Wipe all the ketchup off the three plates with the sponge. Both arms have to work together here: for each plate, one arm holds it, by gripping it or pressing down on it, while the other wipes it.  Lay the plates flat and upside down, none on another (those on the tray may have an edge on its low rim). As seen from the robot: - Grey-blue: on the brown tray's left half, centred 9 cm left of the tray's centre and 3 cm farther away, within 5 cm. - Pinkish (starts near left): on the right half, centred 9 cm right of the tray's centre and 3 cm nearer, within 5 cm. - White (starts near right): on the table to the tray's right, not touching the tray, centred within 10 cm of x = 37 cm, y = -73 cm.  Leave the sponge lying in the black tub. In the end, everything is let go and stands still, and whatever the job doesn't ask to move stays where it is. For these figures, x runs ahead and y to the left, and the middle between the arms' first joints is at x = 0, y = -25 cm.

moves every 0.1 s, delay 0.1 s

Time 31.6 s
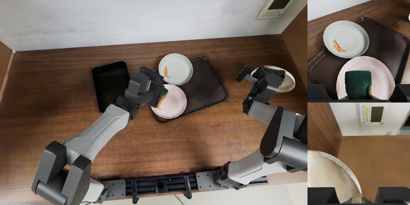C569 R641655342562518576511402514023 L505672324552562559581488442037

R474562467479502518511
R477571468475502519514
R478578469473502520505
R479579471471502521509
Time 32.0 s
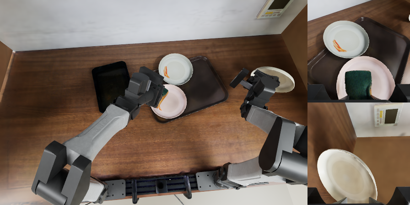C569 R636661338559531574521405523040 L505672324552562559581488442037

R479578472471501521505
R481572475471500521505
R483564481473500520500
R485557482476500517500
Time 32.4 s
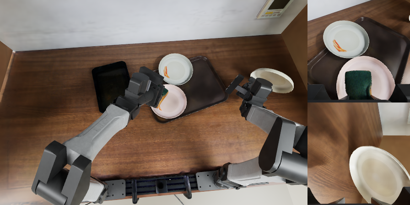C569 R633676332554555564536416542049 L505672324551562559581488442037

R484556479477501515500
R482552471480501512500
R480544468484502509500
R478531468488502507500
